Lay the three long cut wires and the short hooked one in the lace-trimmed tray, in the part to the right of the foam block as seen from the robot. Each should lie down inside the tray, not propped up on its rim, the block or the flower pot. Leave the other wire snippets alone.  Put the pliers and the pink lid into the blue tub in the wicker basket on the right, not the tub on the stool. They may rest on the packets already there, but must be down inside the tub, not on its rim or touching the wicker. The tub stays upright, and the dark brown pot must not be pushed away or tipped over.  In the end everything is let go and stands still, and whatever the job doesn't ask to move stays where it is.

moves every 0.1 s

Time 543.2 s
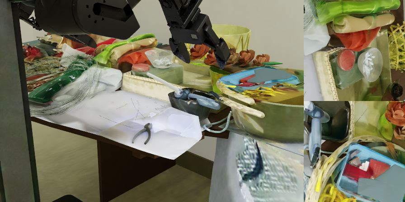C521 R537583518534582546581499441093e467531431 L453586594564560547560499420092e349510517

R496501507500499500500 L501503495499504501489
R492502515500498500500 L503506490499508502489
R484505532501495500490 L505512481498517504460e482497534
R477507544501492500490 L507517472497524506465e480498547
R471509555501490501485 L508520466498529507460
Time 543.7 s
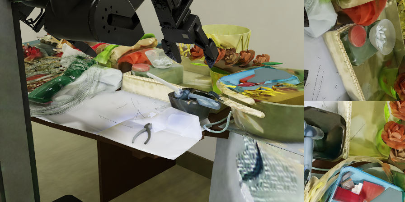C521 R531585529532582548584499446086e470534435 L455590587570565531541498409060e344509527

R470509560501490500489 L509521464499531507464
R469509563501490500491 L509522463499532508468
R467509562501490500495e520516539 L509522463500531508480
R469508562501490500500e519513540 L510521464501531508491
R470509561501491500500 L509522462502532508500
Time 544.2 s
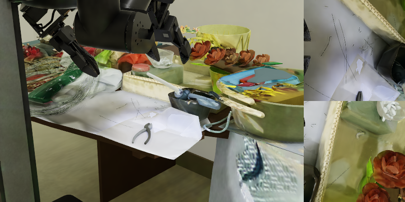C521 R516590558523582553592499461074e479543454 L459602568566575491487499401019e343513555

R467508561501492500500 L510521463503532507500
R465507559501492500500 L509522462503532507500
R464506558500492500500e526503542 L509520464504530506500
R465506557500493500500 L508519467504527506500
R471506553500494499500 L506514474503520504500
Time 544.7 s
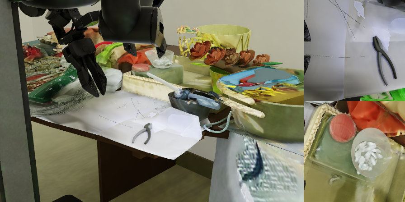C521 R496594590515581556596500474074e488544477 L463613549542584465436500423019e358523574

R471507548500494499500 L506509482502513502500
R479504535500495499500 L502505491500506501500
R487503523500497499500 L501501496
R495501511
R498501503
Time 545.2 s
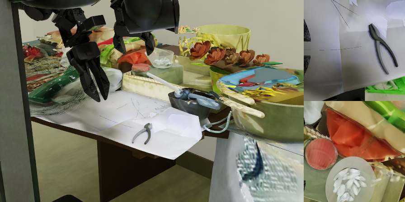C521 R489596603513581557598500478074e498542489 L464614546538585463430500429019e362526576

hold
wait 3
R500504503 L502505497
R501508506 L504511494
R503516511 L508520489
R505521515e518493514 L511525487
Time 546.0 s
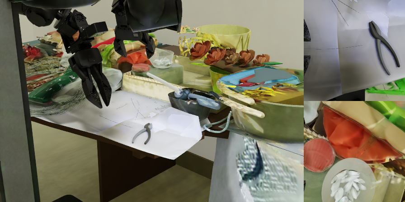C521 R489599605512581558598500478074e499541491 L466618544538585463430500429019e365528574

R506524515e519491516 L509524488
R508525513 L506520492
R504520510 L503514497
R502513508 L502509499
R501507505e509494508 L501506500
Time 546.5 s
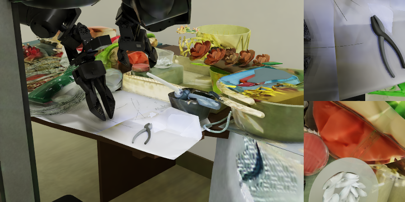C521 R490609612513581558598500478074e504538497 L469627541538584462430500429019e369532571

R501504503 L501504500
R502503500499499499460 L499504500501500501481
R501501500500499500460 L498504501501500501481
R500500500500499501460 L497504502501500501488
R500500499500500500460 L497502502
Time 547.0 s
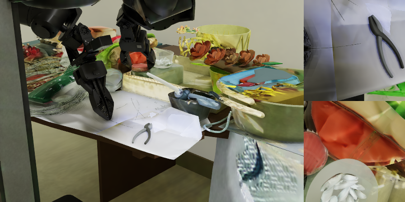C521 R491610613512581557598500479059e506537499 L469627540538584462429500429001e369532571

R500500499500500500460 L497502502
R499500500500500500460 L498502502
R499498499 L499497502
R498495497 L499492502
R495487493 L504479505
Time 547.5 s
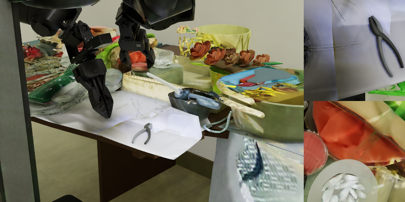C521 R490609612513581557598499479059e507537498 L469625541537585462429499429001e369532571

R493481489e512500492 L508469508
R490477487e513500491 L512471510
R491475487 L511478510
R492480491 L506489506
R494487493 L503496504
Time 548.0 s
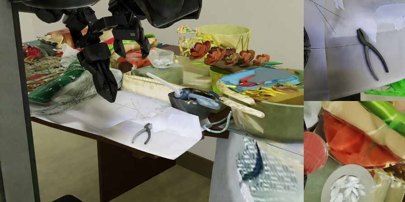C521 R486599606512581557598500479059e510537494 L472614543537585462429499429001e369531574

R498494496 L500500502
R499498499e506498501
Re507497502
R502500500
hold
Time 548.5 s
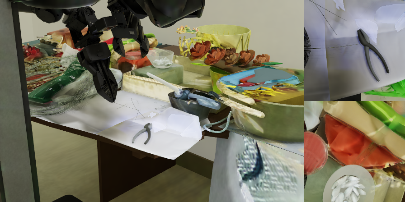C521 R486598605512581557598500479059e511537494 L472614544537585462429500429001e369531574

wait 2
R507498495500501500490
R513497489500502500490
R525493477500505500490 L503498506500496500500
R534490466500507501490 L505495511500491500500
R543489459500509501490 L511489522500482499500
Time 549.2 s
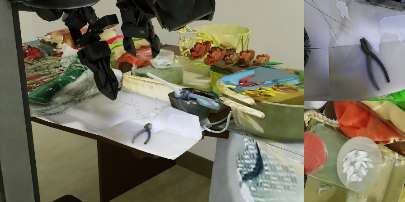C521 R495595596516581556596500473059e516538485 L473614547539585465434500425001e369531573

R546487456500510500490 L515484530500476499500
R547488456500511500490 L521483538499471499500
R548488456501512500490 L525483540499469499500
R550490457501515500490 L533487542499468499500
R551491457500516500490 L541490541499468499500
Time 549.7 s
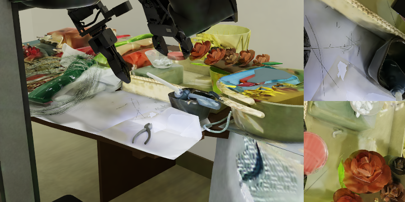C521 R523589572529581551587500451059e523536460 L485607568551585492484500401001e377539557

R550491457500516500490 L548494542500468499500
R551491457500517500490 L551495541500468498500
R550494455500518500490e493493464 L552497534499468498500
R550495454500519500490e489494466 L552499529498468499500
R546501455500519500490 L553503519498470499500
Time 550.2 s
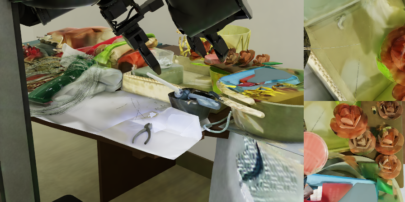C521 R549586551544581539567500426059e523531443 L508606585550584519536500407001e407545544

R543505458500518500490 L552504525500467500500e545496540
R532515468500513500490 L551514525500468500500e543494544
R525523478499510500490 L547524524498469501500e544491543
R513525488499506501490e489505500 L531538521498478504500e537490538
R507522496500503501490 L514545517499490504500e526491528
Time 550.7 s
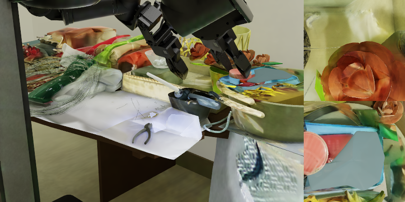C521 R563594539551581531552500415059e519530437 L527615595541584536567499426001e422543558

R502515498 L505535509
R500510499 L503524503
R498505500 L504513501
R498502500 L504507499e504496514
R499501501500501500514 L503502499500501500517e501496517
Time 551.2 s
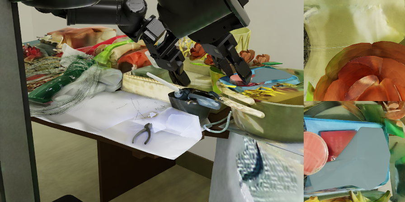C521 R563598539551581530551499414059e518531437 L529624596540585535568499426002e425541563

R499500501500501500508 L499501502501501501517
R499500501500500500506 L500500500501500501513
L501500498500500500505
L502500498e500499504
hold
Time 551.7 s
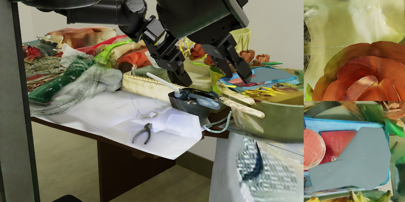C521 R563598539551581530551499414066e518531437 L529625597540585536567499426016e425540566

hold
hold
hold
hold
hold
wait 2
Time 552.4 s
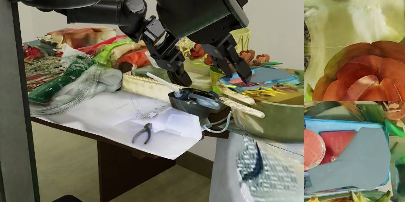C521 R563598539551581530551499414066e518531437 L529625597540585536567500426016e425540566

hold
R499496499 L497494498
R498492498 L495488496
R494481494 L490476490
R490473490 L485466487e478503507
R484471480501498500495 L478465482e471504506
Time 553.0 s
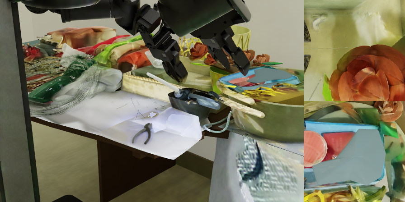C521 R560589536551581530551500414066e518528432 L523614593539585536568500427016e417542566

R480473471500497500495 L472469479501500500500
R471489460499493500493e487470454 L461484470500498500500
R464502457500489500500e482459447 L454493467499497499500
R456516452499486500500 L445505465499497500500e447502484
R453521452499483500500 L444509465500497500500e446497483
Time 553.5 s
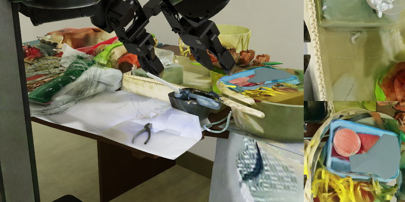C521 R544587518546579541566500425059e513511411 L502608579538584538571500430016e396544560

R448526453498482501500 L442512463500497501500
R448527454498483501500e484455473 L442513461499497501500
R444529463498482502500e484470482 L447512465499496501500
R443531469498482501500 L451512467499495501500
R440532480499482501500 L465509476499496501500
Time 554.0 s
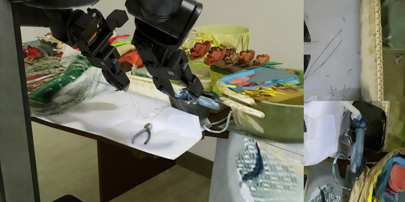C521 R519599503531578554587499451059e507494400 L477614563534584542577501436016e375539551

R437534485499481502500 L476507481498497501500
R443530491499482501500 L491501493e492496488
R449527493500484500500 L497501496e496498491
R462519496500489501500
R475514496499493501500
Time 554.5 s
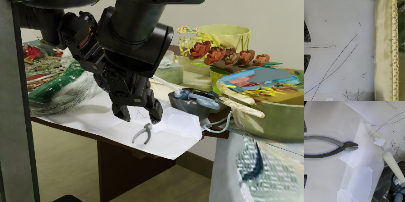C521 R494611499515579560597500476059e504498401 L473615560533585541578500438016e371537547

R490506499500496500500
R497503499
hold
hold
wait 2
R500504503 L502504503
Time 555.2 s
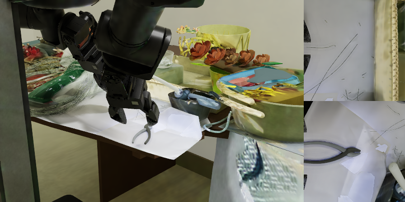C521 R493613499513579560598500478059e503500402 L473615560533585541578500438016e371538547

R501508508 L504509506500501500500
R503515517 L507518512
R505521523 L509524515501501499500
R506522525501501499500 L507522513
R505522523 L504519509
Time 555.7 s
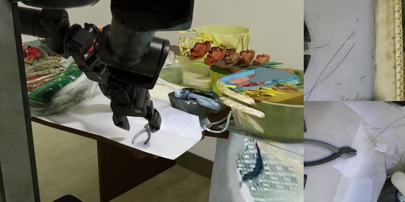C521 R494622507514579560598500478059e499510406 L476624565534585541577500436016e374539549

R503518516 L503512504
R503514510 L501508503
R501509505 L501505501
R500505502 L500503501
R500502501500500500460 L499503500500501501484
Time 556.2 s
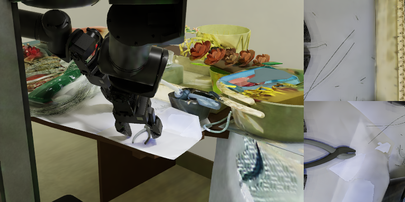C521 R495627511514579560597500478054e496515410 L477627566534584542577500437014e376540549

R500501501500500500460 L499503500500501501484
R499500501500500500460 L498503499500500501489
R499500500500500500464 L498503498
R499500500500500500464 L498503498
R499500500500500500464 L498502498
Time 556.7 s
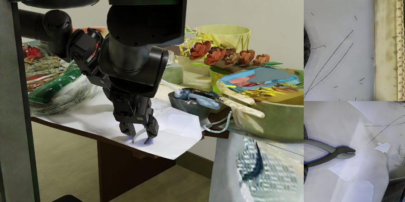C521 R495627511514579560598500478037e496515410 L477627566534584542577500437001e376540549

R499495498 L498497498
R499491497 L499493499
R499480495 L505479502
R499472493 L511469505
R498474494 L514470508
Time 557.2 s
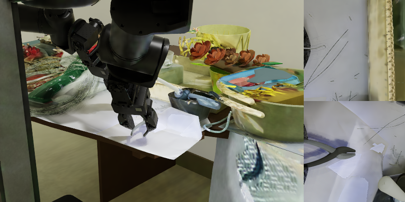C521 R494619509514579560598499478037e498510407 L479619566533585541577501436001e376540550

R498480495 L513476508
R500489498e498492495 L507487505
R500495500e496497498 L504494503
R501498501
R501498501
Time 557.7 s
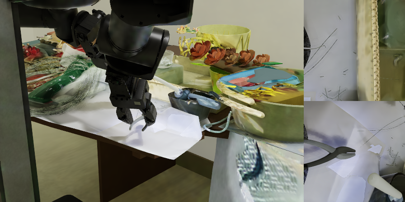C521 R494616507514579560598500478037e499507405 L481615568534585541577500436001e378540550

R501498501
R501498501
R501499501
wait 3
R507494498499503500490 L505498502
R513488497499505500490 L509496504
R526474494499509501490 L519491508500501499500
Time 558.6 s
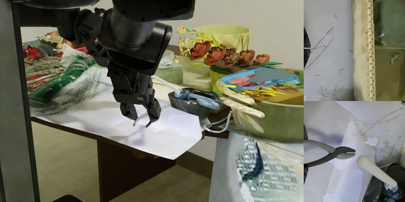C521 R498612507517579558596500472037e500504403 L483614569534585541577501436001e380541551

R537465490498512501490 L525489511
R545458496497514500490 L536486518500502499500
R547455501497514501490 L542485520500503499500
R549453515499513500490 L546486524500503499500
R550455523499513499490e496518507 L547489523500503500500
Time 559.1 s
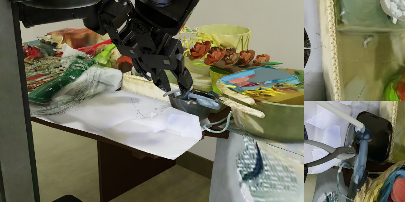C521 R517594505527583548588500452037e504496400 L499608576536585539574500432001e394544556

R550462535500515500490e494547522 L548493523500504500500
R553468542500517500490 L549496522500504499500
R554482550500522500490 L544502520500503499500
R554495554500526501490 L540507518500503500500e538490524
R544509553498523505490 L532516515e531489524
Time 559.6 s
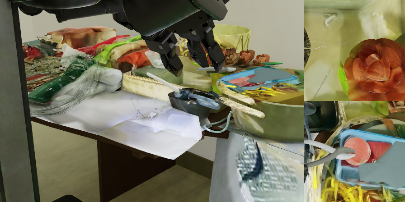C521 R541585522540586531564498423037e504527423 L522608586539585535569498428001e415543566

R542514548497519507490 L526521515501502500500
R540517538498513506490 L516528510
R538518531499509504490e517512547 L511528507
R534516523500506501490e513506532 L508525505
R532511520502503497490 L507521504e513494507
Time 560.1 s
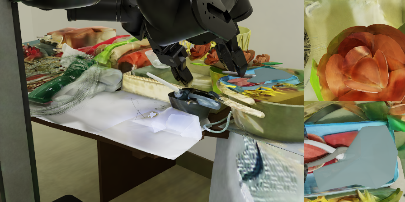C521 R563593540539590519544500410037e513539451 L531621592539585535569498427001e426539570

R528509515502502496490 L505514502e510494509
R522509513501502497490 L502510502
R515505510 L501507501
R509503507501500499490 L501505500
R504502504501500499514 L502501499501501500517
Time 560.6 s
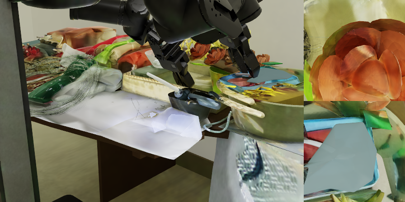C521 R572596545544588520542500409037e516538456 L532625594539585536568499427002e428538572

R501501501500500500509 L501500499501501500517e501496508
R499501501499499500508 L501500498500500500514e501496508
Re497502504 L499501501501501501506
Re496502503
hold
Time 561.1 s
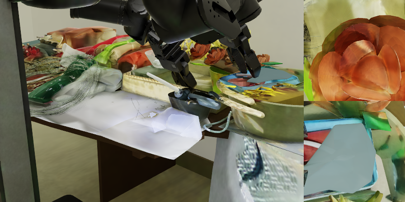C521 R572596546544587520543499410045e516539457 L532624593539585536568500426017e429537574

hold
hold
hold
hold
hold
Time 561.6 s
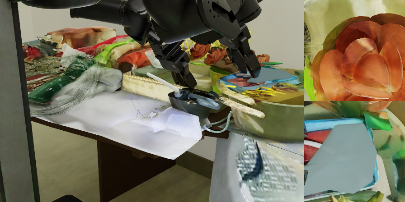C521 R572596546544588520543499410045e515539457 L532625593539585535568500426017e428537574

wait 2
R499496499 L497494498
R498492499 L494488495
R492482498 L489475488
R486474497501499500500 L483464484
R472475499501495500491 L475459487501501497500
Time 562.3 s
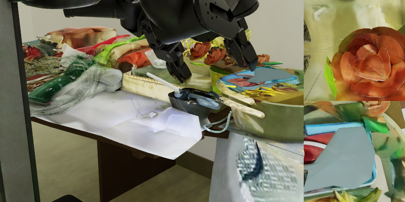C521 R568589544544588520544499410045e514539455 L526613589539585536568500426017e419538576

R460479500501491499491 L468459491502502496500
R445489504501486500481 L454467501502503496500e444497519
R437498506501483500485 L447471509503504495500e436490522
R433506507499481501483 L437478515503503498500
R433510507498480502489 L436481512501502499500
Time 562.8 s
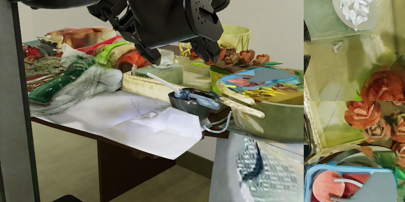C521 R543586546538587530563499422024e508540449 L504599590545581537564500423017e394536583

R435515510497479504493 L436482515
R437519510496479504500e491505509 L434484514
R440524507494479505500e495505514 L433484514502501499500e434453510
R441526503492479506500 L433485513502502498500e437440511
R446531494489478506500 L436487512502503498500
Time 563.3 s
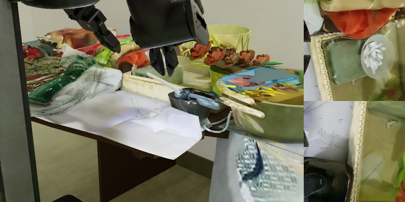C521 R509598549516594531589500455017e506541454 L469590598549578538563498422017e360512591

R449535487488478506500 L440489511503504499500
R457536482487480505500e520497515 L455493507503503500500
R460533481488481504500e522497518 L469497502
R475524485491486501500 L486498499
R482516490494490501500 L495500498
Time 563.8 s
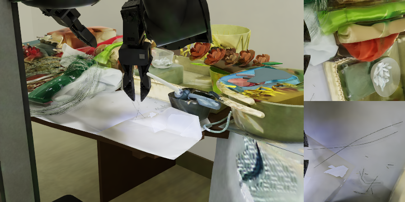C521 R490613541502599516599500484017e511541461 L452587601551577539561500421017e352489598

R491507496497495500500e509498507 L501500498
R497502499e509497503
hold
hold
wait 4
R500505502
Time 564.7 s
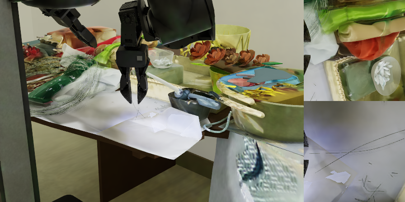C521 R489614540502599514599500487017e513540463 L453587601551577539561500420017e352489598

R501511505
R501518508e509497510
R501523511e511497513
R503522507
R502518505
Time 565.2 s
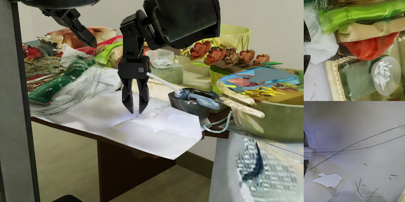C521 R490624544502599514599500487017e516540467 L453587601551577539561500420017e352489598

R499511503
R499507501
R499504501
R499503501
R500501502500500500483
